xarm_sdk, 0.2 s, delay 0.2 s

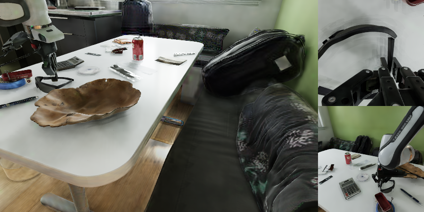R 533 272 22, 7 11 -99, 55 83 14, 14. Camera 274 -522 328, 66 56 -51, 66 -75 4
arm.set_servo_cartesian([532.6, 271.8, 22.2, 172.2, -0.1, 146.6])
arm.set_gripper_position(131)

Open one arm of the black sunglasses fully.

arm.set_servo_cartesian([532.5, 273.8, 23.3, 172.1, -0.2, 147.4])
arm.set_gripper_position(0)
